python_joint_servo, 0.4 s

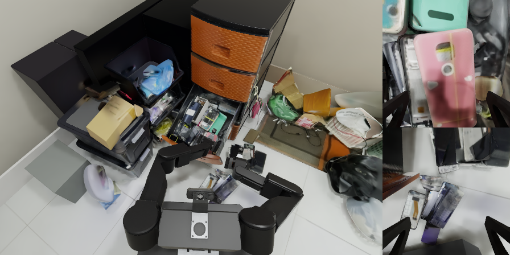R joints -41 40 69 -111 -53 -78 71, 401 -232 299, 30 -8 -95, -26 -97 0, 94. L joints 64 4 -99 49 79 34 -38, 592 -69 249, 52 -11 -85, -41 -90 -14, 98. Camera -103 17 1449, 57 3 -82, 4 -100 -1
right.servo_j([-0.720, 0.706, 1.209, -1.939, -0.922, -1.361, 1.248])
right.gripper.move(0.094)
left.servo_j([1.116, 0.063, -1.728, 0.853, 1.381, 0.591, -0.664])
left.gripper.move(0.098)

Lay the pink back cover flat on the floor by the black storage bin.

left.servo_j([1.101, 0.121, -1.754, 0.746, 1.378, 0.579, -0.676])
left.gripper.move(0.099)
